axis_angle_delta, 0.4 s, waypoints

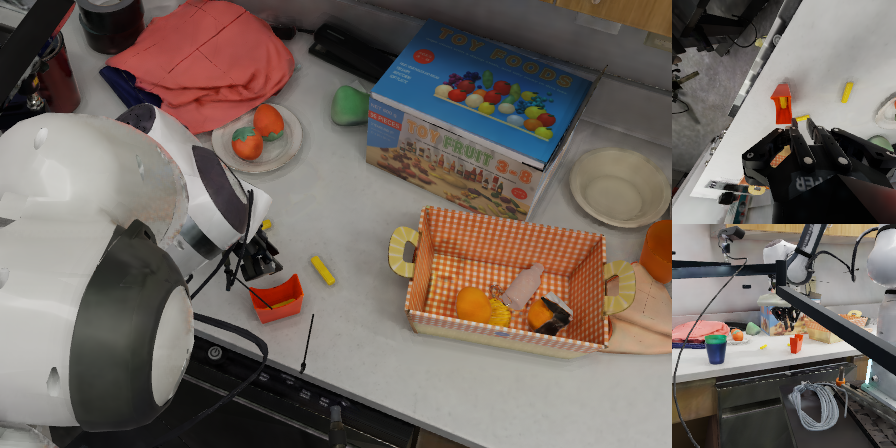R 436 226 104, 31 -22 -93, 57 82 -1, 23. Camera 66 -216 1060, 42 36 -84, 66 -76 0

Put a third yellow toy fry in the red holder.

position: 7.3 8.6 -2.7; rotation: 0.51 0.84 0.20 32.2; gripper: 3.1
